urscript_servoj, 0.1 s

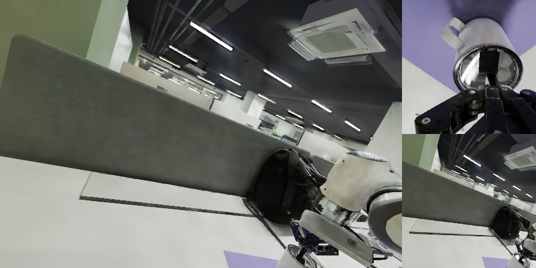R joints 6 29 -14 -134 -31 170 82, 533 -78 114, 14 -22 -96, 84 54 0, 0. Camera 300 511 400, 89 -44 -14, -36 -85 38
servoj([0.1124, 0.5102, -0.2409, -2.3362, -0.5477, 2.9740, 1.4365])
rq_move(255)

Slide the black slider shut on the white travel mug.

servoj([0.1222, 0.4980, -0.2436, -2.3597, -0.5496, 2.9809, 1.4453])
